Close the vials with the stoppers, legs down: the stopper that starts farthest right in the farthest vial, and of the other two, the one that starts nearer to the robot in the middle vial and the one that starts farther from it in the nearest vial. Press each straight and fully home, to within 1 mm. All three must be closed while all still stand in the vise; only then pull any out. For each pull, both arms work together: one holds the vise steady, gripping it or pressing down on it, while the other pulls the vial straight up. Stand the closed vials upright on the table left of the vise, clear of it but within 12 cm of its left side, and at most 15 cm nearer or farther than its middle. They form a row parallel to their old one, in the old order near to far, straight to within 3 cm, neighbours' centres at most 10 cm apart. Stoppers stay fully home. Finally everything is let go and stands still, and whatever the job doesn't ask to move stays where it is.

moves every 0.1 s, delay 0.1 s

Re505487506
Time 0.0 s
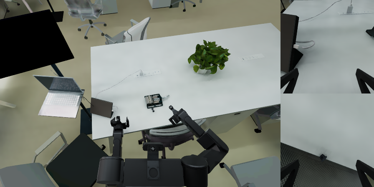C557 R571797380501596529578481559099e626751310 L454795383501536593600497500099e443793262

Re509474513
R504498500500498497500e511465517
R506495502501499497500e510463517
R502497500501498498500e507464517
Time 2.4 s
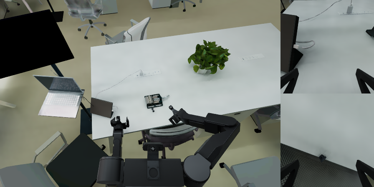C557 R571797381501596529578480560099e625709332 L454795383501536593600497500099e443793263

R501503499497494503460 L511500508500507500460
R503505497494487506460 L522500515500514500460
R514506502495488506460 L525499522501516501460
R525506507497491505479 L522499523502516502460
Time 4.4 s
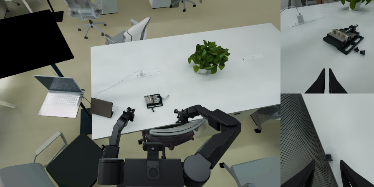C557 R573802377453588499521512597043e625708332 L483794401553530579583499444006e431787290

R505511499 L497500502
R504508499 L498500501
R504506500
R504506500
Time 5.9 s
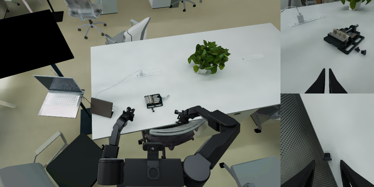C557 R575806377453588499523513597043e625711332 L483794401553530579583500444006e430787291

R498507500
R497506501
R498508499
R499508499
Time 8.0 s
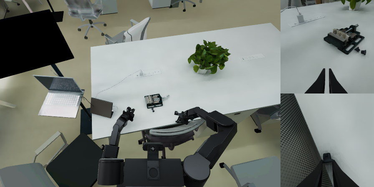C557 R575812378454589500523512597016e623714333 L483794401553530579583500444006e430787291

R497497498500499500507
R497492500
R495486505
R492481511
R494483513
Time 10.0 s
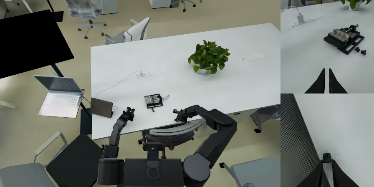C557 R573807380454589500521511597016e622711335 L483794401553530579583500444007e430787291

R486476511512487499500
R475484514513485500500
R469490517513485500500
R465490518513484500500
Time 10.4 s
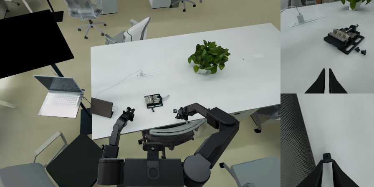C557 R573802384458591507505495600016e623708334 L483794401553530579583500444007e430787291

R466490519513484499500
R468490519512484499500
R468491518512484498500
R468491519513485498500
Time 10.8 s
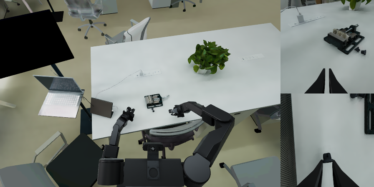C557 R564800392460591514483478596016e618707339 L483794401553530579583500444007e430787291

R468491517512484497500
R469492516511484496500
R468492517512484496500
R471495515511485496500
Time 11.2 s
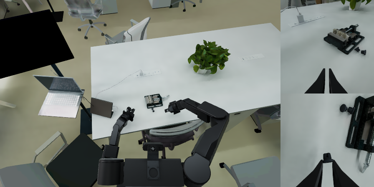C557 R555796400462590523463463585016e611705344 L483794401553530579583500444007e430787291

R473497513510485495500
R473497515511485494500
R472495517511485493500
R474495517510486493500
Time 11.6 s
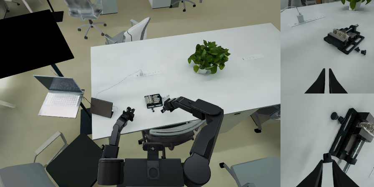C557 R547795406464589529443454568016e603703349 L483794401553530579583500444007e430787291

R476495519511486493500
R478496519511486492500
R477496519510487492500
R476495519511486492500e476503509
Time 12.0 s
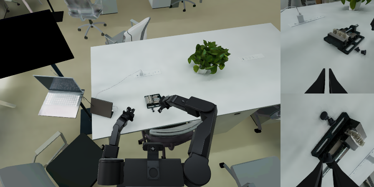C557 R539793413468587536426453548016e594701353 L483794401553530579583500444007e430787291

R476495520511486491500e477504508
R474496518509488493500
R472497517509487492500
R472499516509487491500
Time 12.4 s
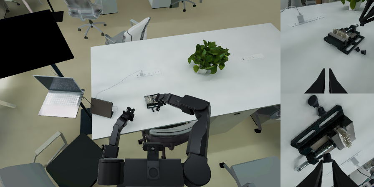C557 R531790421471585544413458525016e585701356 L483794401553530579583500444007e430787291

R477496519510487490500e473505506
R478494521511487489500e475506505
R476496518508489492500
R474500514507489492500
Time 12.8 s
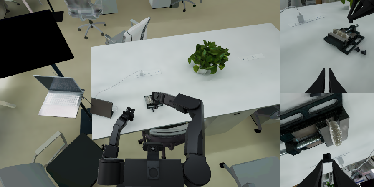C557 R524788429475583551404471502016e575701359 L483794401553530579583500444007e430787291

R481502509505493494500
R488507507504494494500e488514501
R491510507505493493500e492518501
R488514503503496497500
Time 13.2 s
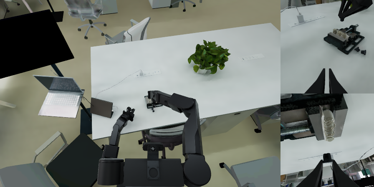C557 R519786434478580556402483487016e568702360 L483794401553530579583500444007e430787291

R486515498501495497500
R486512497501496499500
R493514498e499518499
R496517496500500499500e502521499
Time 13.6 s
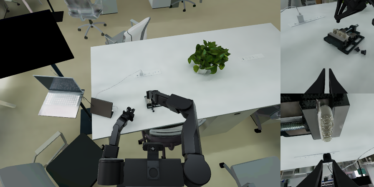C557 R517788436479579558403488481016e566705360 L483794401553530579583500444007e430787291

R492518493499501503500
R494513496
R495508498
R496507498
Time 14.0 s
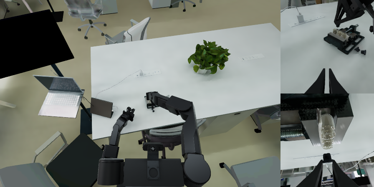C557 R516792435479578559403488481016e566709360 L483794401553530579583500444007e430787291

R496506497
R495507497
R494507496
R495507496
R496506497
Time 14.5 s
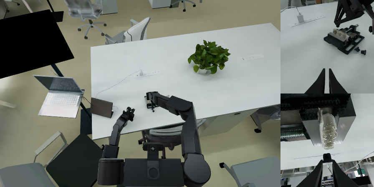C557 R516793435479578559402487482016e566710360 L483794401553530579583500444007e430787291

R496502499
R497500500
R497500499
R498500499
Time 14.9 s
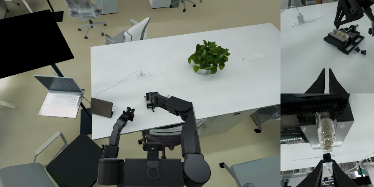C557 R516794435479578558403487482016e566711359 L483794401553530579583500444007e430787291

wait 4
R499502501502500501500
R498504503
R499506502
R501504504501501500500
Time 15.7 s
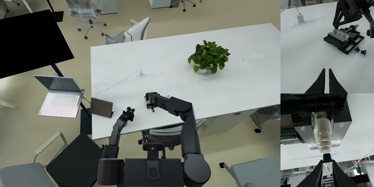C557 R514794435477577560403486481016e566712359 L483794401553530579583500444007e430787291

R502502504
R503504503502501500500
R502503502
R502503500
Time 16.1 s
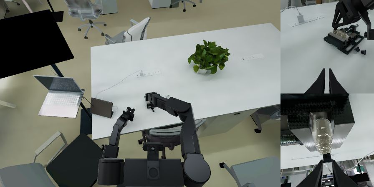C557 R514795436478576561403486481016e565713359 L483794401553530579583500444007e430787291

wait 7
R500502499
R500505499
R500507498
R500509497
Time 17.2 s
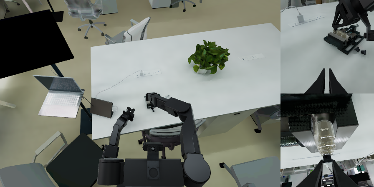C557 R515796437478575562403486482016e565714359 L483794401553530579583500444007e430787291

R500507497
R500506497
R500504497
R500503498
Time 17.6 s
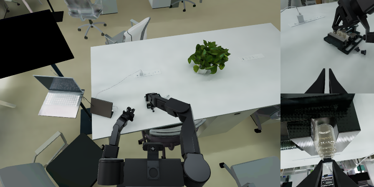C557 R515797437478575562403486482016e564715359 L483794401553530579583500444007e430787291

R499503498
R499502498
R499502498e503504499
R499502498e503504499
R500502498
R502502499
R501502499
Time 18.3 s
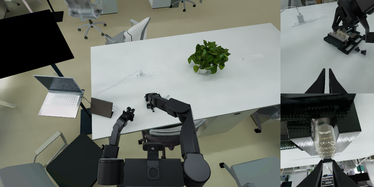C557 R515797437478575562403487482016e564716359 L483794401553530579583500444007e430787291

R501502499500500500532
R502502499500500500532
R503502499500500500522
R503498502500500500505
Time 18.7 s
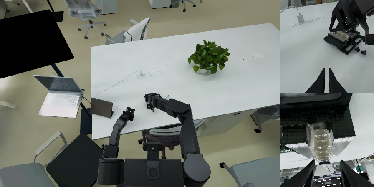C557 R514799435477576561403486481045e564716359 L483794401553530579583500444007e430787291

R503493505
R504493505
R504495504
R503484503
R503473503
R504474489498497497500
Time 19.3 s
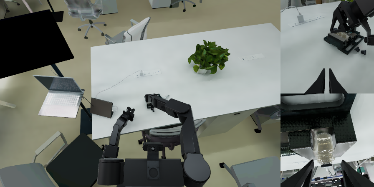C557 R515798435478577560403487482048e566715359 L483794401553530579583500444007e430787291

R504482473494494494500
R500494473494493496500
R501504472494493496500
R506509468493494494500
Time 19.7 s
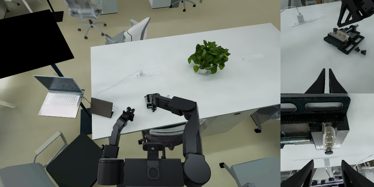C557 R518792428480582554403491478048e572708359 L483794401553530579583500444007e430787291

R508506468493494494500
R508505468493494495500
R508505468493494495500e515498497
R507506469494494495500e516501497
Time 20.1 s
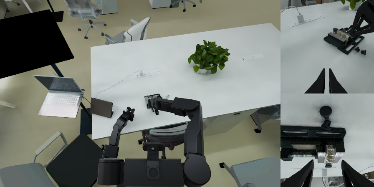C557 R522796416484588544404497472048e576705359 L483794401553530579583500444007e430787291

R501505480496497499500
R497508484496496499500
R497511485496496499500
R499513485496496498500e505511499
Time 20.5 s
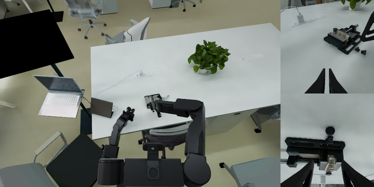C557 R524797409486591538405498468048e580705358 L483794401553530579583500444007e430787291

R502515485496497498500e506514498
R501515485496499500500
R499509489497498500500
R497506492498498500500
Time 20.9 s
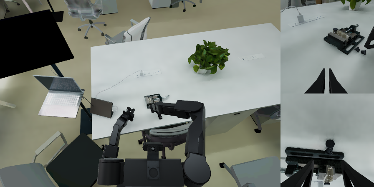C557 R526801405487593534406500465048e581708357 L483794401553530579583500444007e430787291

R499506493
R498508494e504512498
R498511494e504515498
R497512494
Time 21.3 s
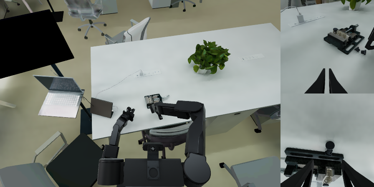C557 R526802404488594533407501464048e581709357 L483794401553530579583500444007e430787291

R498506498
R498501500
R498501501
R498501500
R499502500
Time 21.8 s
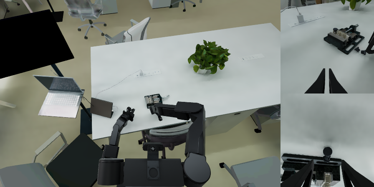C557 R525804403487594532407499464048e582712357 L483794401553530579583500444007e430787291

R499502499
hold
hold
hold
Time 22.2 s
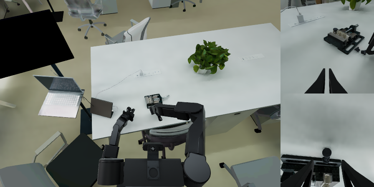C557 R525805403487594532407499464048e582712357 L483794401553530579583500444007e430787291

R500506502500495499500
R500511502500492499500
R505511501500496499500
R505513498499496498500
R502511498499494499500
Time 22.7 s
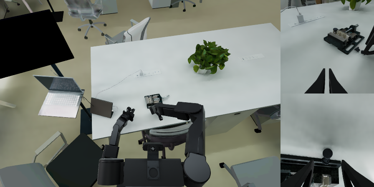C557 R524807404483594531410498457048e582713357 L483794401553530579583500444007e430787291

R504511501500495498500e503511498
R504510500500496498500e504512497
R499511497
R503507500
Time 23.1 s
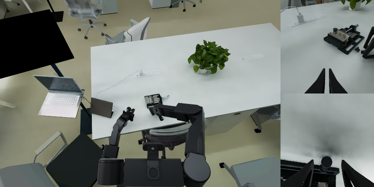C557 R524811403483594530413500450048e582716356 L483794401553530579583500444007e430787291

R503503503
R501502500
hold
hold
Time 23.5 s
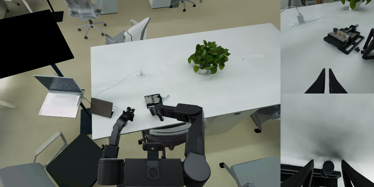C557 R525812404483594530413500451048e582718356 L483794401553530579583500444007e430787291

hold
R500500500500500500465
R500501500500500500465
R500500500500500500477
R500500500500500500495
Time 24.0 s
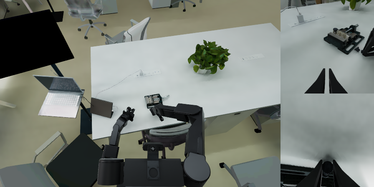C557 R525812404483594530413500451017e582718356 L483794401553530579583500444007e430787291

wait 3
R499496500500499500506
R499492500
R499487500
R500484500
R499485502
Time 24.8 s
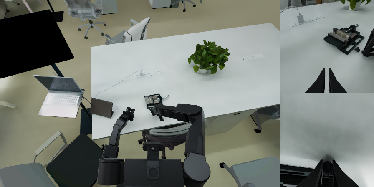C557 R525812403483594529413500450016e582717356 L483794401553530579583500444007e430787291

R499487504
R499491503
R499492502
R500492503
R500492502
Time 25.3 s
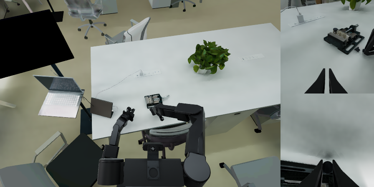C557 R525810403483594529413500450016e583716356 L483794401553530579583500444007e430787291

R500493502
R500496501
hold
hold
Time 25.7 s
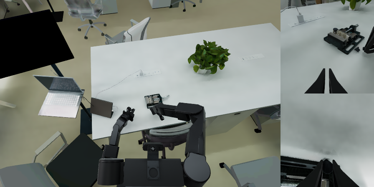C557 R525808404483594530414500450016e583715356 L483794401553530579583500444007e430787291

hold
R500505500
R500510501
R501512500
R501512500
R501513498
R500512497e500513498
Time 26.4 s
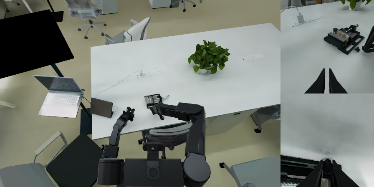C557 R526809404482594530413500450016e583715356 L483794401553530579583500444007e430787291

R499510497499500499524e500512498
R498509496499501501524
R500508497499501500516
R501508497
